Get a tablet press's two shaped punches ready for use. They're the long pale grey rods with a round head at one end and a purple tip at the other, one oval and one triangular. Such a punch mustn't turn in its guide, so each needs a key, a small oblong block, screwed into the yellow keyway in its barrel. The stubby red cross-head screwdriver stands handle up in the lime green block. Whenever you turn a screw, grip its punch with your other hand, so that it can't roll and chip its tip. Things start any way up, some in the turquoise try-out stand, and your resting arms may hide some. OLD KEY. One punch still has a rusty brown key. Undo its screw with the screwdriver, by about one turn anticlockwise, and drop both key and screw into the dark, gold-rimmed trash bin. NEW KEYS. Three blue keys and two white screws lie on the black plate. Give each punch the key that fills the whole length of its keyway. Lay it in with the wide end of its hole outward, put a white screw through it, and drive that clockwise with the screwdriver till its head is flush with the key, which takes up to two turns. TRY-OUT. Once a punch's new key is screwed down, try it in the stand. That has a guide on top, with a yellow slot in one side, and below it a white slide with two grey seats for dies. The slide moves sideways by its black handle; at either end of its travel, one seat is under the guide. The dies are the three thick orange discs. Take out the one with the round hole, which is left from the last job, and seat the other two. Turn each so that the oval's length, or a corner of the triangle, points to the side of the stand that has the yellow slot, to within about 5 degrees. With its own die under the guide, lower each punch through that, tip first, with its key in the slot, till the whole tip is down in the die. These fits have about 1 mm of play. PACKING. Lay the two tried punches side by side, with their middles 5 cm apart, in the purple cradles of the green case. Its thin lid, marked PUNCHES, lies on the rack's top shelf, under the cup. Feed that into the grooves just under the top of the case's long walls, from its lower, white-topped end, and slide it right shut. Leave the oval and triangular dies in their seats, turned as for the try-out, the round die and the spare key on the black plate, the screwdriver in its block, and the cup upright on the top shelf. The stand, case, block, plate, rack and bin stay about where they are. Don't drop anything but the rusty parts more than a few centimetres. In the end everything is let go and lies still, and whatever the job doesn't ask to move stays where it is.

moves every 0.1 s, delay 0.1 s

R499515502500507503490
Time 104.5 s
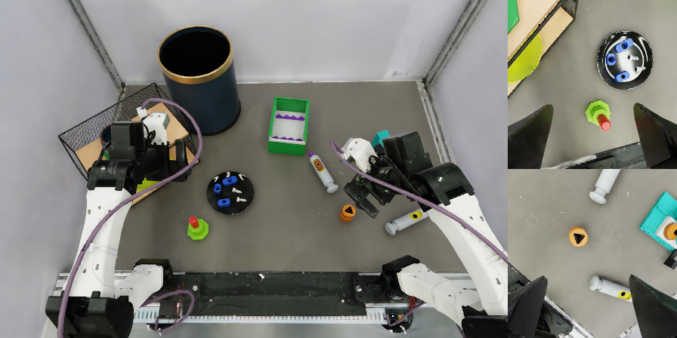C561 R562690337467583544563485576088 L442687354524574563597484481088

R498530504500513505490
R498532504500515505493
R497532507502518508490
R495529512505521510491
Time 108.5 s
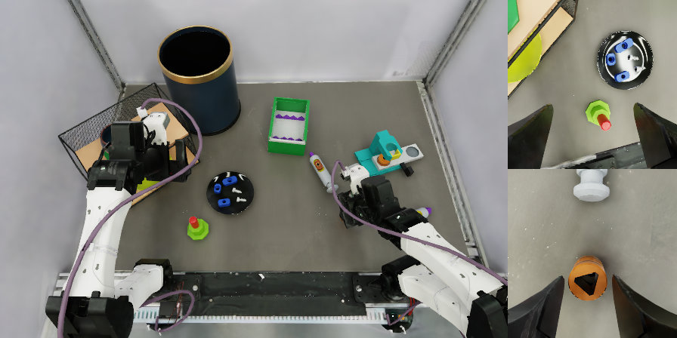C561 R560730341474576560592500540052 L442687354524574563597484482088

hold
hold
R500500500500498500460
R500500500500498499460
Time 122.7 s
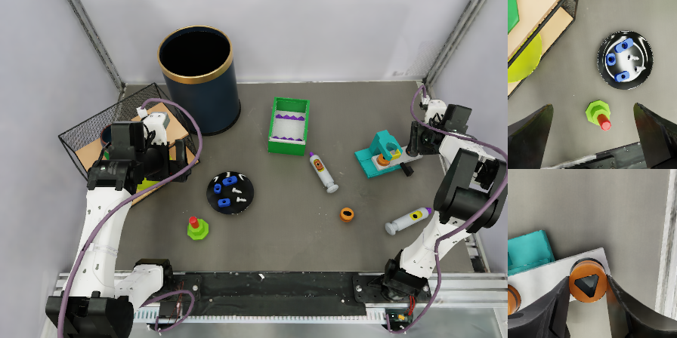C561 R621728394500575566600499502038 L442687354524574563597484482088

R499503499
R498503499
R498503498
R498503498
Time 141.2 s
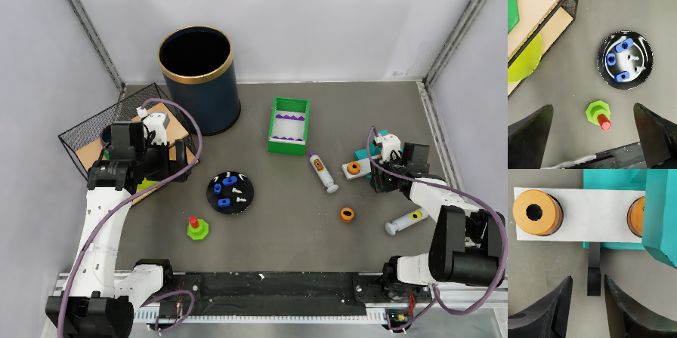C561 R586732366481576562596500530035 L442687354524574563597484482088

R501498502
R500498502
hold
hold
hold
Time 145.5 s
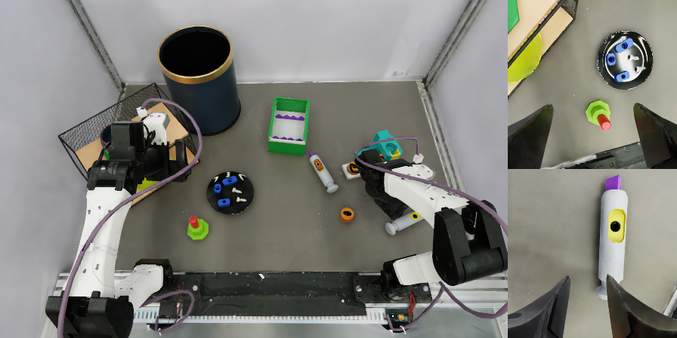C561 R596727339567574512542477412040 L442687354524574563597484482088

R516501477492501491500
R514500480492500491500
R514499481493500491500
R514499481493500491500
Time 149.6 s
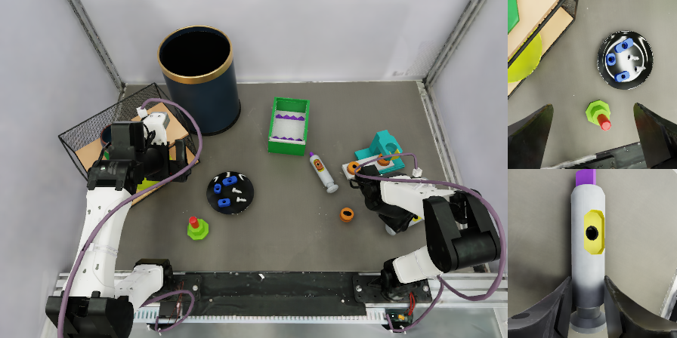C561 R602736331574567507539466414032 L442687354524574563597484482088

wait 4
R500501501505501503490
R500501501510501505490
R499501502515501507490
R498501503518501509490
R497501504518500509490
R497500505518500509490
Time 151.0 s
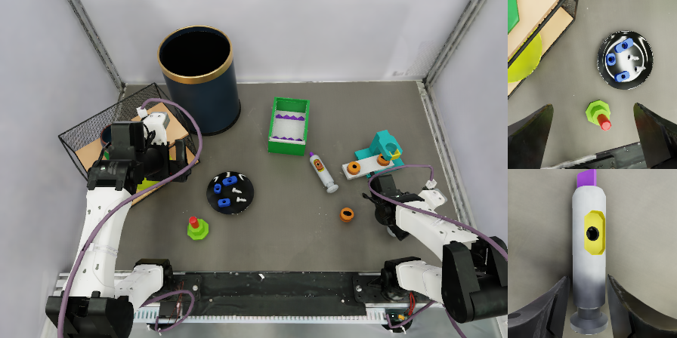C561 R602736331568570523540491409038 L442687354524574563597484482088

R496500502501499503500
R496500501501499503500
R497500501
R498500501
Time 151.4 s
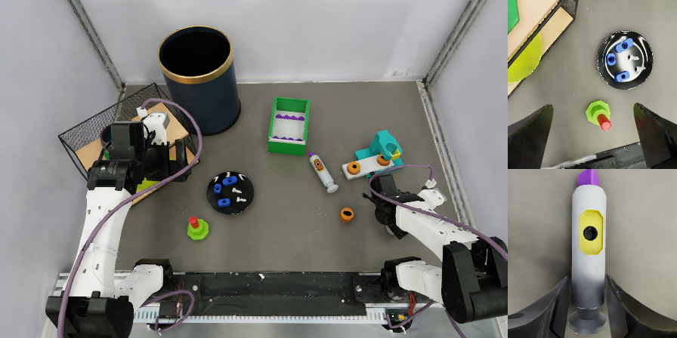C561 R602736332566571524540493409037 L442687354524574563597484482088

hold
R499500500495500498500
R500500499489500495500
R500500500485500493500
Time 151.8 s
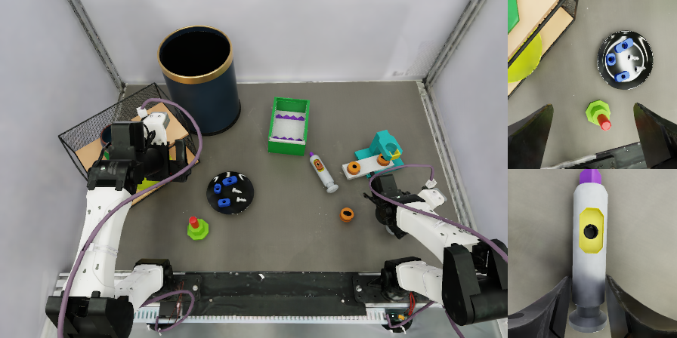C561 R602737331566572522540490409037 L442687354524574563597484482088

R501495503485500492500
R500495502485500491500
R500497497484500492500
R500498496487501493500
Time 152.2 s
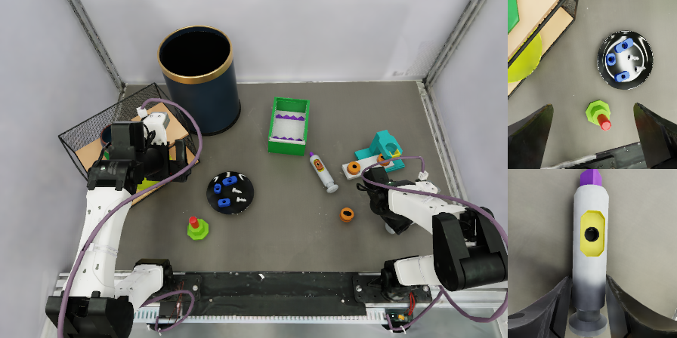C561 R602736333571569511540472413037 L442687354524574563597484482088

R500499495492501496500
R500500494496501498500
R499500494497501498500
R499500494497501498500
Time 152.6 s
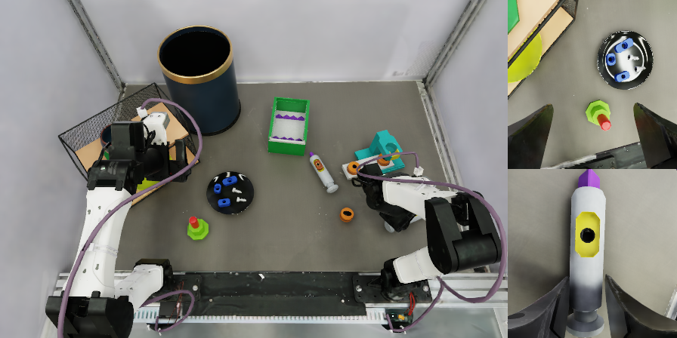C561 R602736333573568507539467414037 L442687354524574563597484482088

R499500494497501499500
R500500495497501499500
R500500495497500500500
R499500496
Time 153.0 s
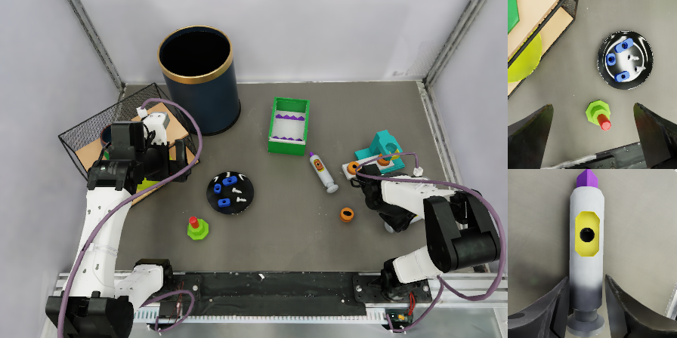C561 R602736332574567506538466414037 L442687354524574563597484482088

R499500497
R499500498
hold
R499500500499500500463
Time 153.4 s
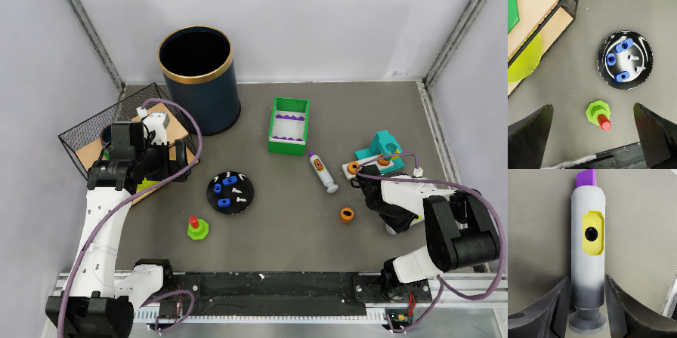C561 R602736332574567505538465414037 L442687354524574563597484482088

R499500500499500500463
R499500501500500500469
R499500501501500500469
R499500501501500500469
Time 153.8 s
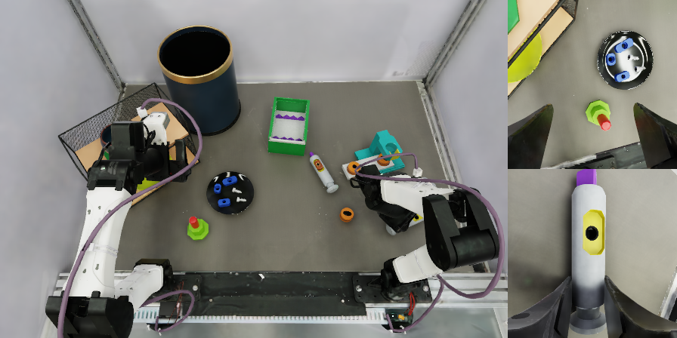C561 R602736331574567505538464415032 L442687354524574563597484482088

hold
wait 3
R500500502501500500514
R500500502501500500506
R500500502501500500505
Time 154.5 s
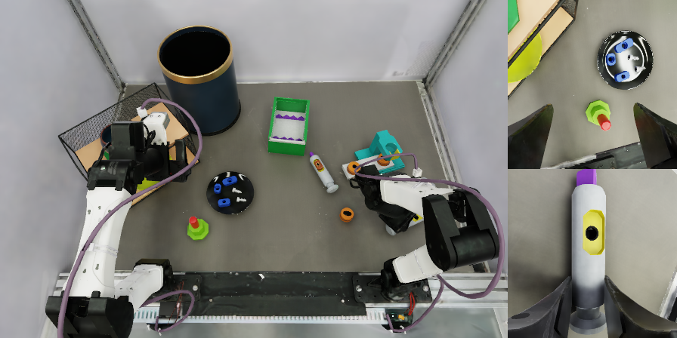C561 R602736330575566504538462415040 L442687354524574563597484482088

R499501505503500502500
R499501504
R500501504
R500501504
R500501504
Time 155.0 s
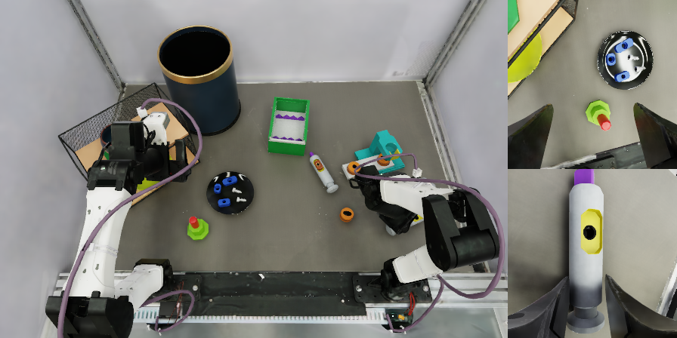C561 R602736331574567504538464415037 L442687354524574563597484482088

R500501502
R502500499
R503500496
R504500495
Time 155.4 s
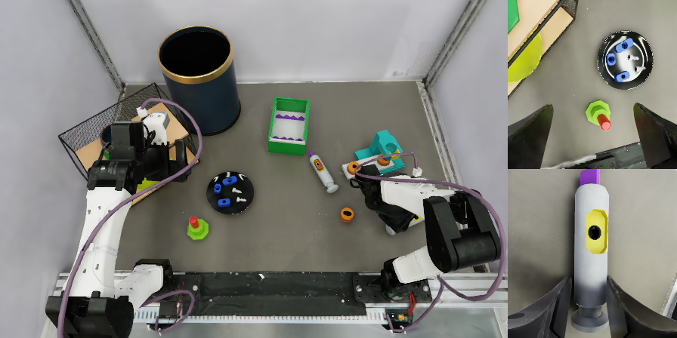C561 R601736332573568506539466414037 L442687354524574563597484482088

R504500493
R503500494
R503500494497501498500
R503500494497501498500
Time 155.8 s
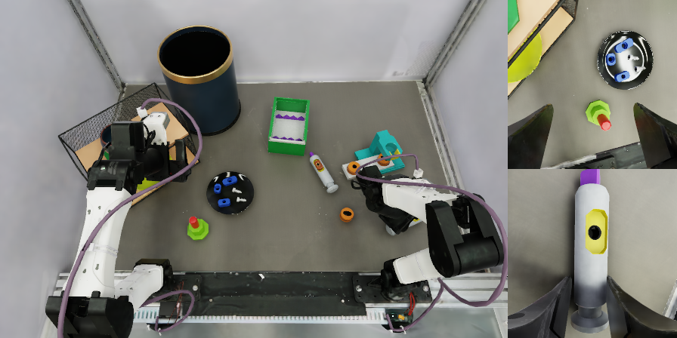C561 R601736332573568508539468414037 L442687354524574563597484482088

R503500494497501498500
R504500494496501498500
R503500494496500498500
R503500494497500498500
R503500494497500499500
R502500494497500499500
R502500494497500499500
R502500494497500499500
R502500495
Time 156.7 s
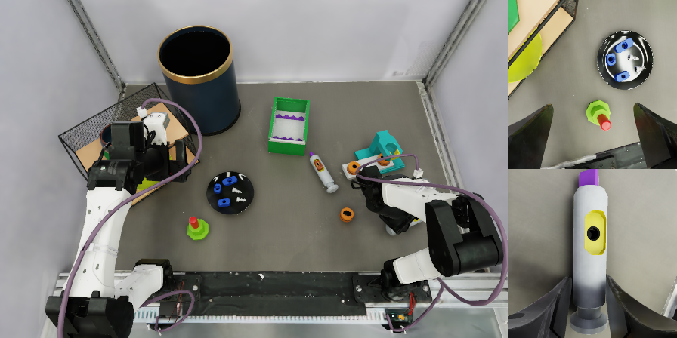C561 R602736331574567507539467414037 L442687354524574563597484482087

R501500496
R500500497
hold
R499500499500500500463
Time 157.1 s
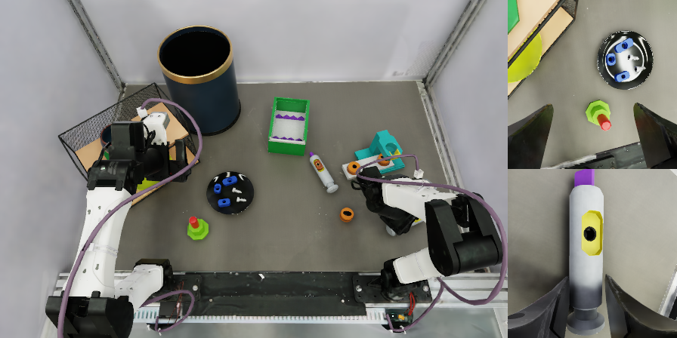C561 R602736330574567506539465415037 L442687354524574563597484482087

R499500500500500500463
R499500501500500500469
R500500501500500500469
R500500501500500500469
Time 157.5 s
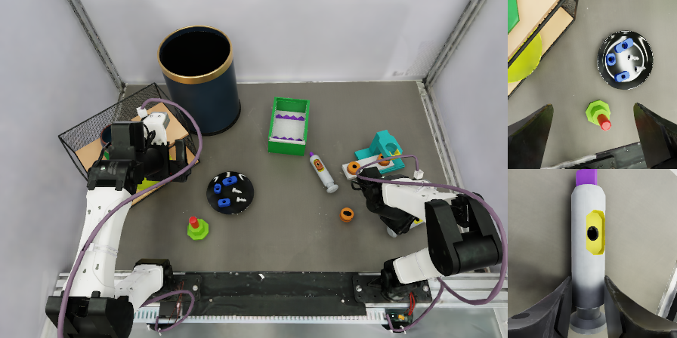C561 R602736330574567506539465415032 L442687354524574563597484482087

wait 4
R500500501501500500514
R500500501501500500506
R500500501500500500505
R498501504
R498501504
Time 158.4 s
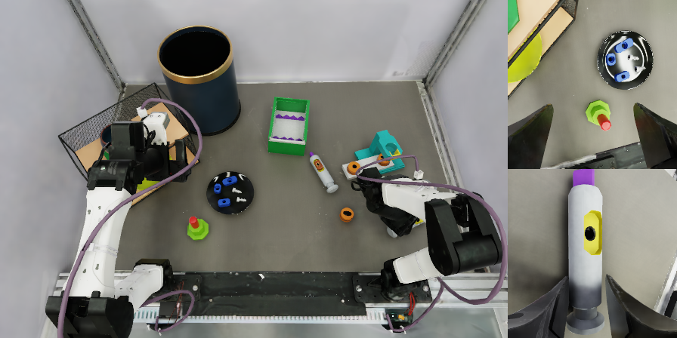C561 R603736329575566505538463416037 L442687354524574563597484482087

R498501504
R498501504
R499501504
R499501504
R499501502
R499501501
R500501499
R501501498
R501501498
R501501498
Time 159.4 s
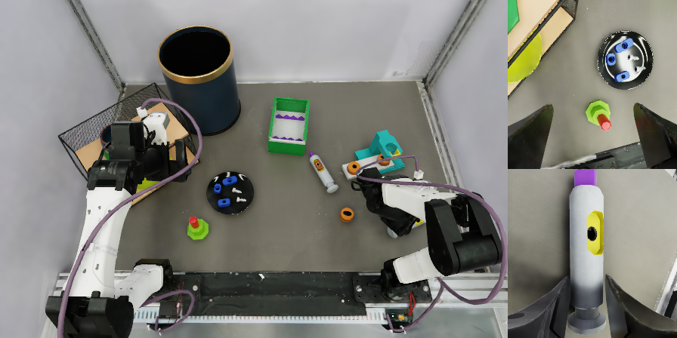C561 R603736329574567505538463415037 L442687354524574563597484482087

R500501498
R500501498
hold
hold
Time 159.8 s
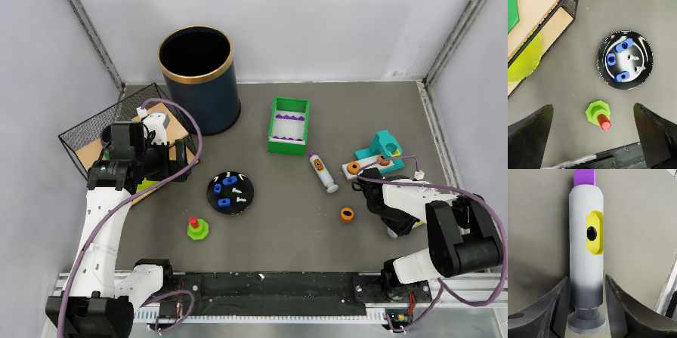C561 R603736329574567505538464415037 L442687354524574563597484482087

hold
hold
hold
hold
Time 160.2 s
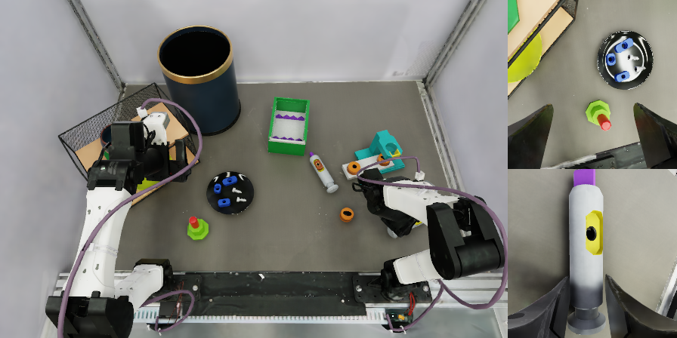C561 R603736329574567506539465415037 L442687354524574563597484482087

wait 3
R500500499500500500463
R501500499500500500463
R501499498499500500469
R501499498499501500469
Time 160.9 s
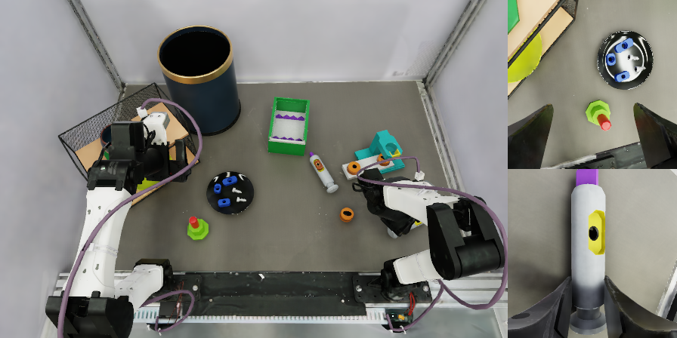C561 R603736329574567507539466415032 L442687354524574563597484482087

R501499498499501500469
R501499498
R501499498
R501499498
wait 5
L515503499499499497491
L529507498498499494491
L542510498498498491493
